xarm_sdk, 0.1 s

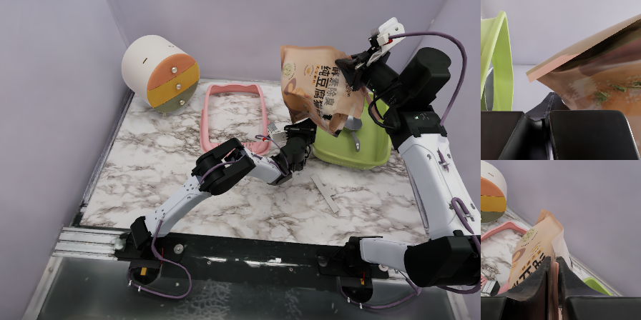R 381 -185 425, 79 61 7, 56 -77 30, 8. L 434 -184 154, 98 -15 14, -11 22 97, 0. Camera -184 27 827, 54 3 -84, 7 -100 1
right.set_servo_cartesian([380.6, -184.7, 424.7, 75.9, -72.2, 141.0])
right.set_gripper_position(76)
left.set_servo_cartesian([433.6, -183.7, 153.8, 81.7, 11.4, 79.6])
left.set_gripper_position(0)

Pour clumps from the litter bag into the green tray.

right.set_servo_cartesian([372.9, -189.0, 436.2, 65.0, -72.6, 152.0])
right.set_gripper_position(0)
left.set_servo_cartesian([445.7, -173.8, 186.7, 76.1, 15.3, 77.5])
